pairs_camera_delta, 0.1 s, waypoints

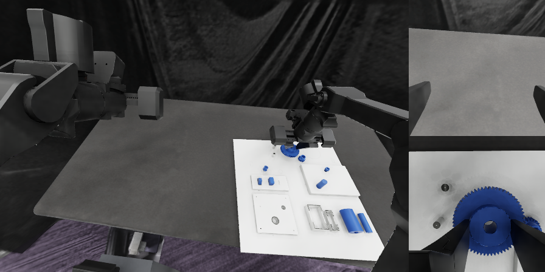R 306 38 608, 1 50 86, 100 5 -4, 29. L -168 -82 413, 11 -20 97, 99 7 -9, 86. Camera 553, 0 -64 -77

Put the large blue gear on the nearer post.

R: position x=-53 y=+13 z=-12 rotation rx=+0.0 ry=-4.8 rz=-5.8 grip=-29 | L: position x=+0 y=+0 z=+0 rotation rx=+0.1 ry=+0.0 rz=+0.0
